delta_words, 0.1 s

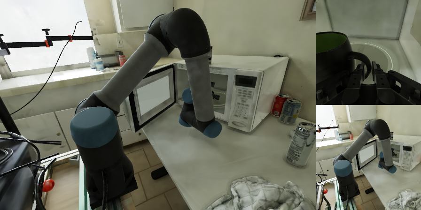R 307 357 845, 63 34 70, 74 0 -67, 13. Camera 469, -4 42 91, 100 9 0

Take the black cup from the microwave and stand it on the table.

R left 1 up 1 away 1 tipaway 0 close 13
